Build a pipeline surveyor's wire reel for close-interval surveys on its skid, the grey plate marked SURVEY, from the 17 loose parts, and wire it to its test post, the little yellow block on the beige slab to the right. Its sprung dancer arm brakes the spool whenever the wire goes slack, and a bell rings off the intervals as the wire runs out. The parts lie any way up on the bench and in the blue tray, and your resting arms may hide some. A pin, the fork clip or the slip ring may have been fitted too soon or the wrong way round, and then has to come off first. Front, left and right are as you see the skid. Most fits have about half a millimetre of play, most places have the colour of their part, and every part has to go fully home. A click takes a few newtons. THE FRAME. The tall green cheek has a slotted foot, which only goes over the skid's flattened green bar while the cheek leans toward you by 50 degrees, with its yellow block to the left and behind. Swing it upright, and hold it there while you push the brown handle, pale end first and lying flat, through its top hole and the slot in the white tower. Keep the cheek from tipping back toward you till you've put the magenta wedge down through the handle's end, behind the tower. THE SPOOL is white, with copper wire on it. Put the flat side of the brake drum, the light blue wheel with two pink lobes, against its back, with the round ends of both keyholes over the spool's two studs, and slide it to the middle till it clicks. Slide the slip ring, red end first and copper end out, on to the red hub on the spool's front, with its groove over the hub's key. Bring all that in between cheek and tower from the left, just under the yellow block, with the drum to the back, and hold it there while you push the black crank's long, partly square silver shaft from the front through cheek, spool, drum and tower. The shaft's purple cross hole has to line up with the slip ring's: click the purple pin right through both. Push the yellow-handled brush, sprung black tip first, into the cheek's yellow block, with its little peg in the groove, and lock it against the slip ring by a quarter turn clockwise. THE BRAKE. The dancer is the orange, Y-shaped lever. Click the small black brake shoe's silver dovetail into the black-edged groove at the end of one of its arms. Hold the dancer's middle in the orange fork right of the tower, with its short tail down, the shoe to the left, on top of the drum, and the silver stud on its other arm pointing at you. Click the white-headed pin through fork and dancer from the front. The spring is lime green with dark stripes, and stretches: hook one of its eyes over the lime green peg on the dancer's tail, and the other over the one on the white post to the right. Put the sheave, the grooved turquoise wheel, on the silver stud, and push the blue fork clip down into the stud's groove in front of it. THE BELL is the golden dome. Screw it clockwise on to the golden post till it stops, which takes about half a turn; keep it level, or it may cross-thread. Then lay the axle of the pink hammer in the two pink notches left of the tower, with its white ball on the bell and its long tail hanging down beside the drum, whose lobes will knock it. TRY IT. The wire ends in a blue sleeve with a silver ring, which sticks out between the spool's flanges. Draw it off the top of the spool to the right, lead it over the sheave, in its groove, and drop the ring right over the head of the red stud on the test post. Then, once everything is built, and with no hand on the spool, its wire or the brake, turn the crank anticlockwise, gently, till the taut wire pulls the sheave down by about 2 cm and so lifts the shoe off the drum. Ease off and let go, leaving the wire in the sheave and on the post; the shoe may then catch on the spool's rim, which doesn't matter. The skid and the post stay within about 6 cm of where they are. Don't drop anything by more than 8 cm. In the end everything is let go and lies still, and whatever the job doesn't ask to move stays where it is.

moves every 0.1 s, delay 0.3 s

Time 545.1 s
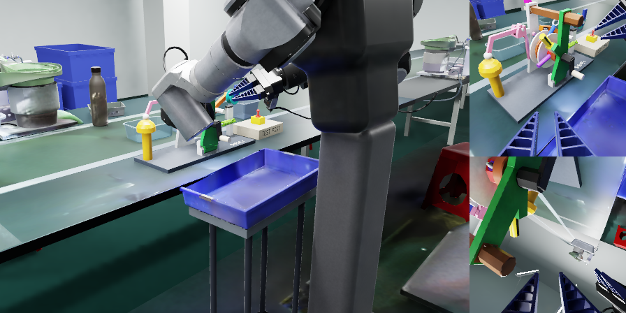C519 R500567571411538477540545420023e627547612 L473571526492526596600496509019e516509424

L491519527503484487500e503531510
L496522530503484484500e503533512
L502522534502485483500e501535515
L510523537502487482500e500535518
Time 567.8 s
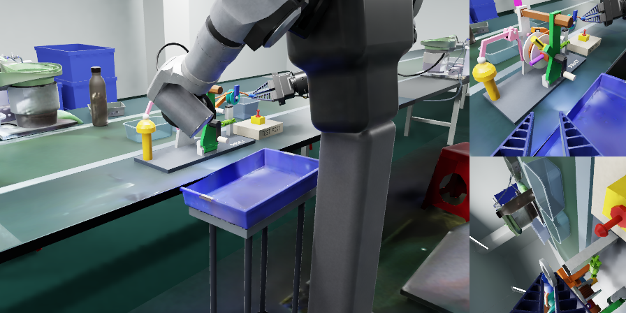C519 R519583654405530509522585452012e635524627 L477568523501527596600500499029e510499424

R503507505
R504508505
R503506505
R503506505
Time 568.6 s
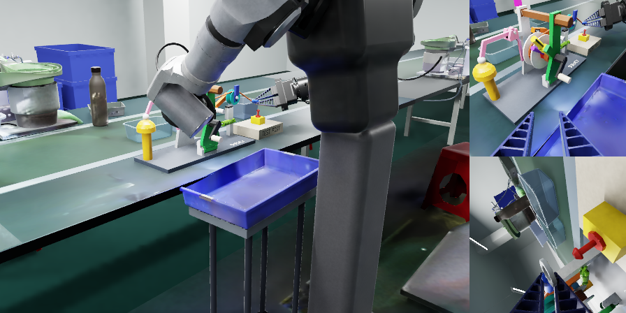C519 R522589657405530509522585452012e633526627 L477568523501527596600500499029e510499424

R499503501
R498503500
R498503500
R498503500
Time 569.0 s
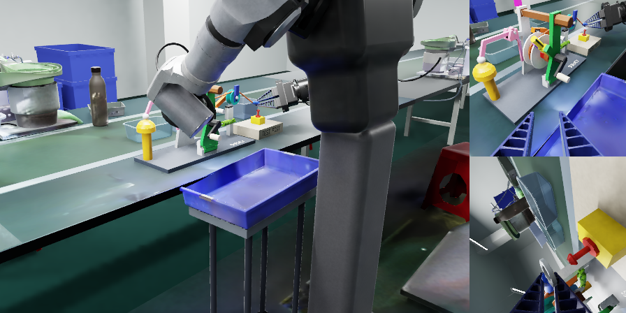C519 R522590657405530510522585451012e632527627 L477568523501527596600500499029e510499424

R498503500
R498503499e496499502
R498503499e496499502
R499502499
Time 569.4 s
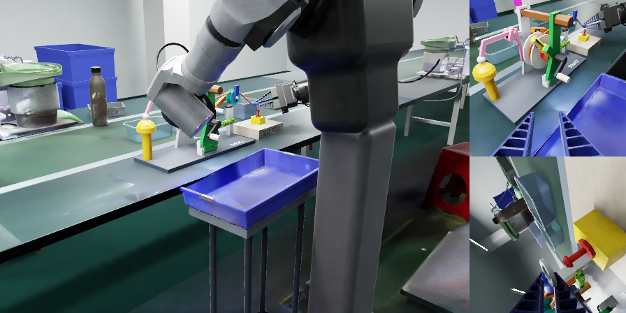C519 R522591657405530510522584451012e632528627 L477568523501527596600500499029e510499424

R498502500
R498503500
R498503500
R498502500
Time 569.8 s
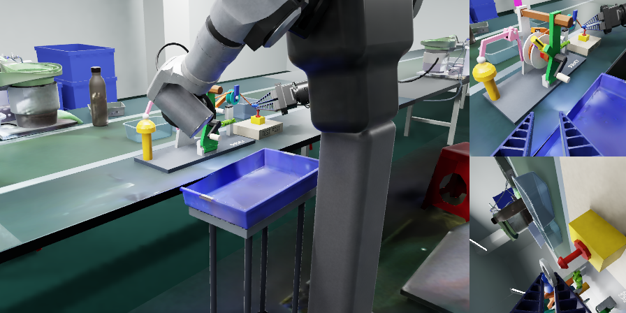C519 R521592656405530510522585451012e631528627 L477568523501527596600500499029e510499424

hold
hold
hold
hold
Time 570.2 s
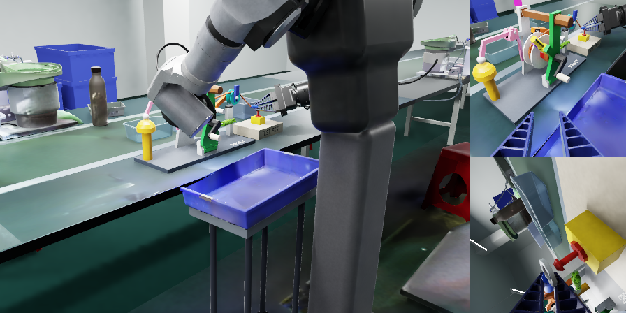C519 R521593656405530510522585451012e630529627 L477568523501527596600500499029e510499424

R499502501
R499503500
R500504500501500499490
R500504501
R500503501
R500503500
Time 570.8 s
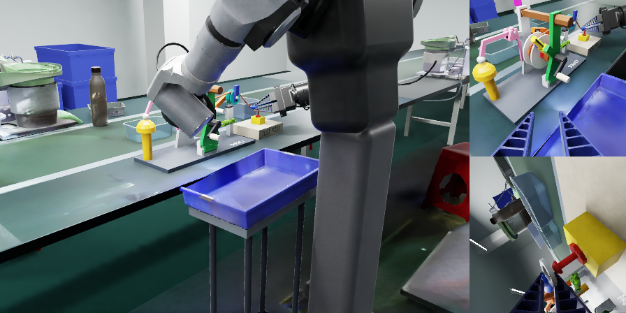C519 R520594656405530510522585452012e630529626 L477568523501527596600500499029e510499424

R500503499
R500504499
R500503500
R500504500
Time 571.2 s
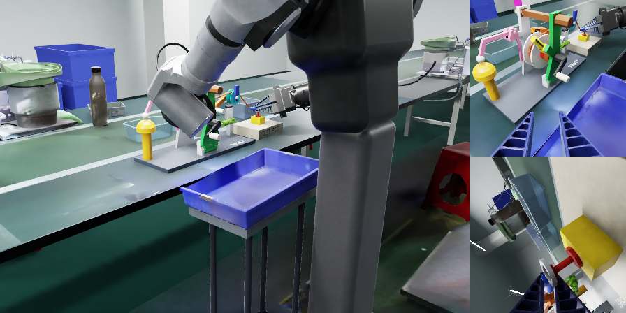C519 R520595656405531510523585452012e629530626 L477568523501527596600500499029e510499424

R500505499
R500506499
R500506498
R500506498
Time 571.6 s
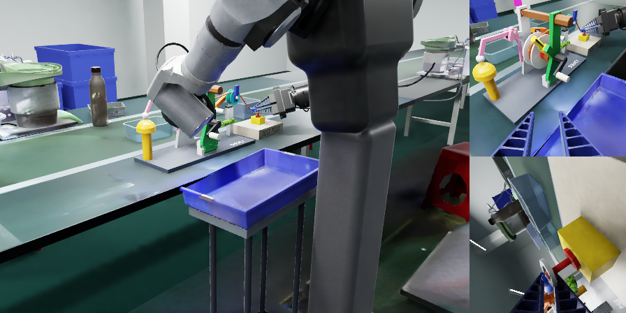C519 R520596656405530510522585453012e629531626 L477568523501527596600500499029e510499424

R500505498
R500505498
R500505498
R500505498
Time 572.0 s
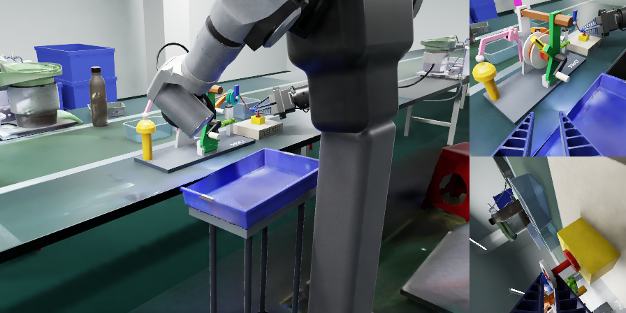C519 R520596656405530510522585453012e628531626 L477568523501527596600500499029e510499424

R500505498
R501505498
R501505499
R500505499
R500505499
R501502499
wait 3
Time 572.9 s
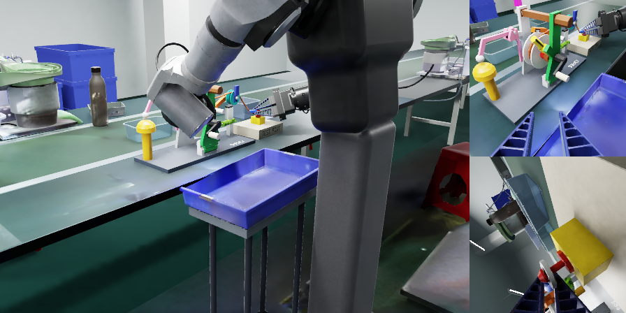C519 R520597655405531510523585452012e628531626 L477568523501527596600500499029e510499424

hold
R500500501500501500514
R500500500500501500512
R500500499500500500509
R499499499
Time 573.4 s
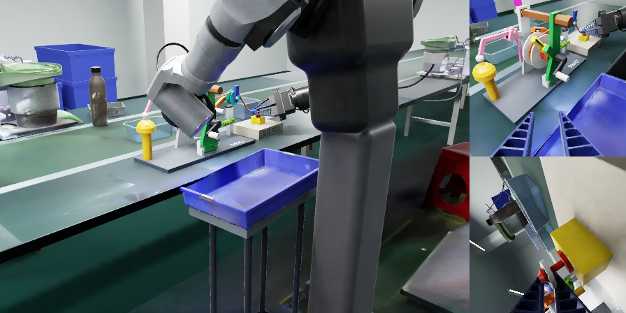C519 R520597656405531510523585452014e628531626 L477568523501527596600500499029e510499424

hold
hold
R502499499
R504498499
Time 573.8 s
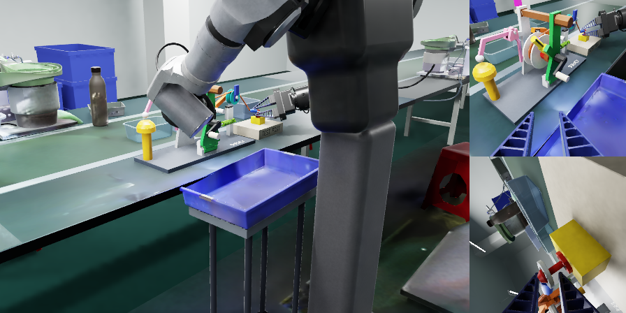C519 R520598656406531511523585452022e629531626 L477568523501527596600500499029e510499424

R506498500
R506498500
R505498499
R505498499
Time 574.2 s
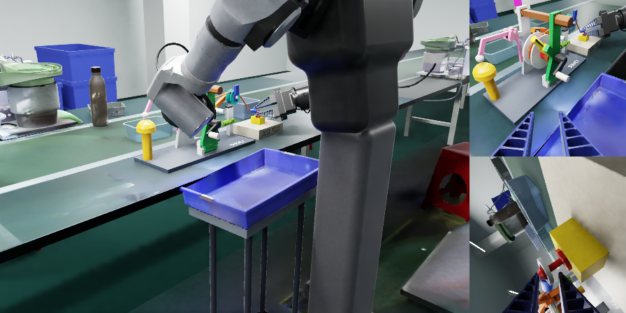C519 R521597655406531510523585452022e630531625 L477568523501527596600500499029e510499424

R504498499
R504498500
R504498500
R504499500
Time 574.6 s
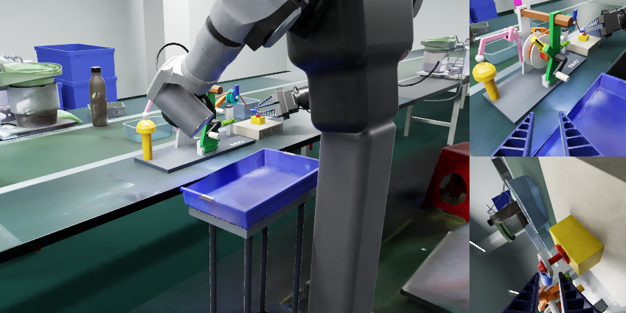C519 R523597655406531510523585452022e631530625 L477568523501527596600500499029e510499424

R503499500
R503498500
R504498500
R504499499
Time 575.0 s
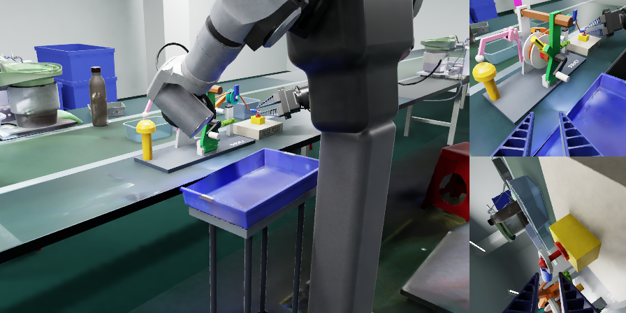C519 R525596655406531510523585452022e633529625 L477568523501527596600500499029e510499424

R504499499
R503498500
R503498500
R502499500
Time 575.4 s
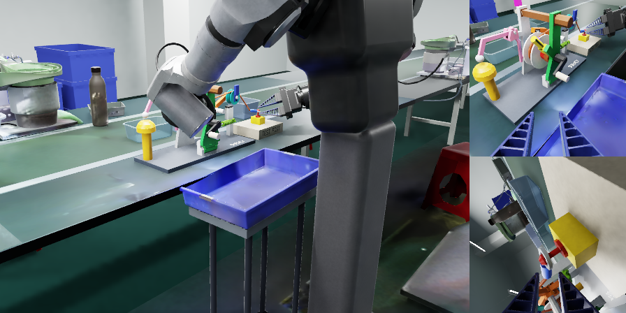C519 R526596655406531510523585452022e634529625 L477568523501527596600500499029e510499424

hold
hold
hold
R502500494e503501498
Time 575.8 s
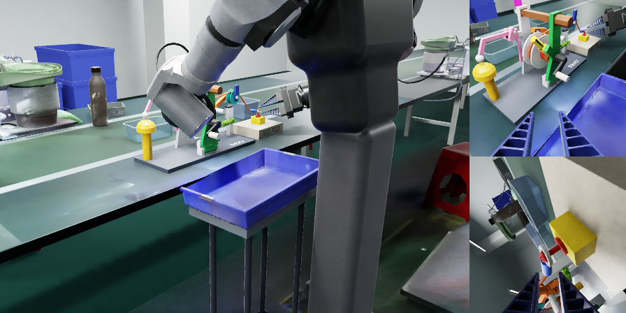C519 R527595655406531510523585452022e635528624 L477568523501527596600500499029e510499424

R505499482500500502500e512502492
R506499478e513503491
R503500488e507502495
R500499497
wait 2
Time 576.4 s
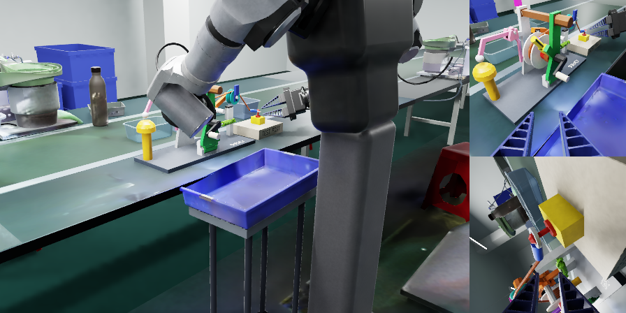C519 R529595649405529510521585452023e638529623 L477568523501527596600500499029e510499424

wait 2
R494500491499499501500e500504498
R480497470497499503500e501514490
R465489448496499505500e503524479
R460475439496500507500e505530471
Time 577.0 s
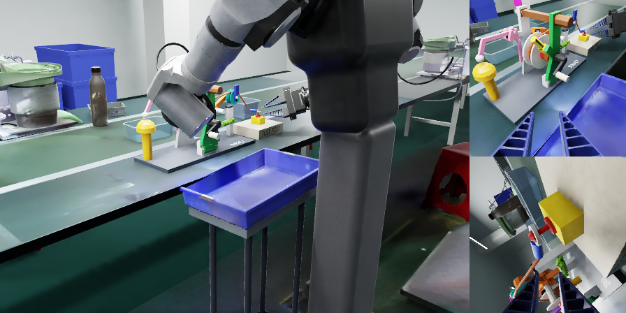C519 R528595648405529510521585452023e639530621 L477568523501527596600500499029e510499424

R464463449498502508500e506529467
R474461466500503508500e505523470
R486471484500503505500e503514480
R495488495e502505492
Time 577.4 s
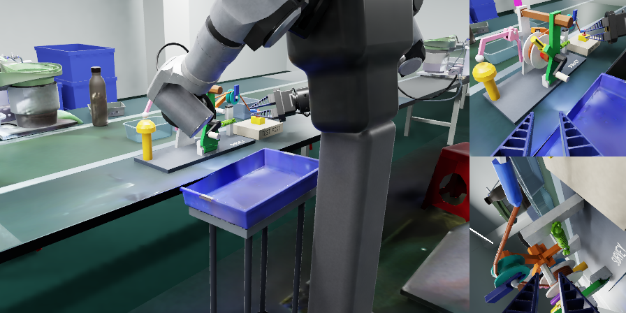C519 R513587626403522509514585449023e640539613 L477568523501527596600500499029e510499424

R499497499
hold
hold
hold
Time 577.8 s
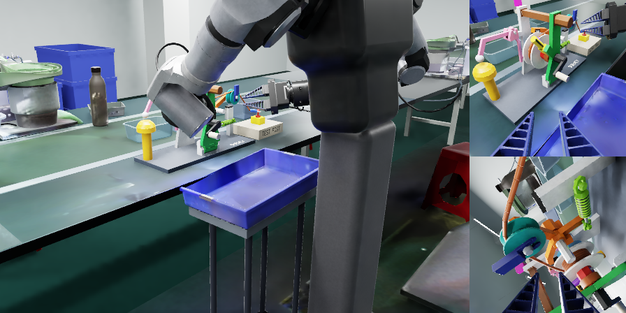C519 R510580622402518512509585448023e641544606 L477568523501527596600500499029e510499424

L499501501500499498500e499500500
L496505505500496495500e500505500
L492511510499491492500e501513500
L491515516500487488500e503520501
L492518523501485484500e502526503
